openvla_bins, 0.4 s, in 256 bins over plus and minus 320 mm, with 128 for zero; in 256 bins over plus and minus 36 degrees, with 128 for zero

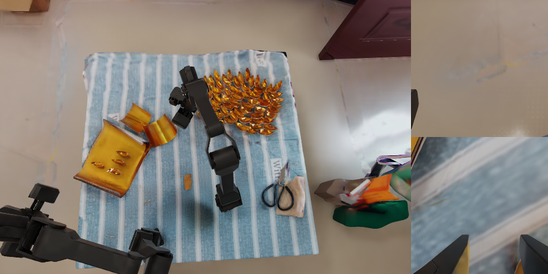R -75 -108 1048, -25 18 95, 47 -84 28, 28. L -516 216 730, -72 -7 69, 34 -90 26, 86. Camera 1062, 0 -27 -96

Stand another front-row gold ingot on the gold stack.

168 136 130 132 122 139 85 128 128 128 128 128 128 255
